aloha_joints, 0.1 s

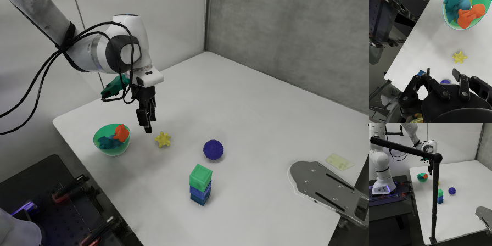R joints 26 14 -16 -136 -11 143 70, 478 49 214, -7 -20 -98, 75 63 -18, 70. Camera 193 -396 705, 52 51 -68, 70 -71 0
[0.451, 0.253, -0.281, -2.377, -0.193, 2.499, 1.215, 0.80]

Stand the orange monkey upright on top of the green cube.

[0.543, 0.287, -0.294, -2.316, -0.236, 2.408, 1.488, 0.80]
